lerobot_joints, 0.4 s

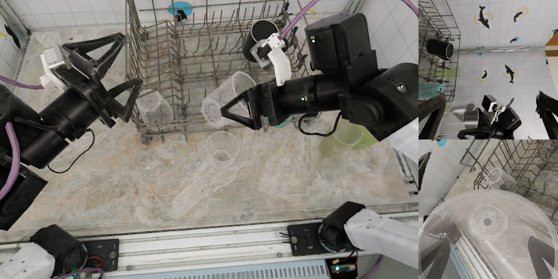R joints 29 63 66 -46 -33 14, 218 -80 272, 29 76 -58, 59 -62 -53, 81. L joints -36 45 43 5 8 -89, 252 100 359, 74 -68 4, -4 1 100, 96. Camera -48 -4 686, 44 -4 -90, -8 -100 0
{"right_j1.pos": 28.8, "right_j2.pos": 62.8, "right_j3.pos": 65.7, "right_j4.pos": -45.9, "right_j5.pos": -32.7, "right_j6.pos": 14.0, "right_grip.pos": 84, "left_j1.pos": -35.5, "left_j2.pos": 45.3, "left_j3.pos": 42.5, "left_j4.pos": 4.8, "left_j5.pos": 8.1, "left_j6.pos": -89.1, "left_grip.pos": 100}

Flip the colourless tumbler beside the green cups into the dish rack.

{"right_j1.pos": 25.4, "right_j2.pos": 68.5, "right_j3.pos": 69.2, "right_j4.pos": -23.0, "right_j5.pos": -45.3, "right_j6.pos": 28.0, "right_grip.pos": 64, "left_j1.pos": -41.4, "left_j2.pos": 45.6, "left_j3.pos": 42.4, "left_j4.pos": 8.3, "left_j5.pos": -1.3, "left_j6.pos": -93.3, "left_grip.pos": 100}
